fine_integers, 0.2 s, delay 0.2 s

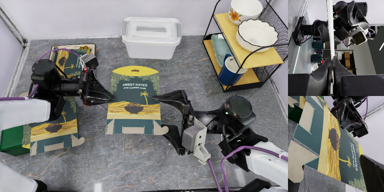R 213 -37 224, 4 100 1, 61 -3 79, 84. L 274 92 209, 1 -100 -1, 1 -1 100, 2. Camera -2 -8 707, 49 1 -87, 0 -100 -1
21331,-3671,22359,-6700,-18347,-18686,8377,27354,9228,20928,15775,153,41,174

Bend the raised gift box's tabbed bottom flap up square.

19200,-3752,21515,-7946,-17138,-17030,8449,27353,9228,20926,15775,149,45,0
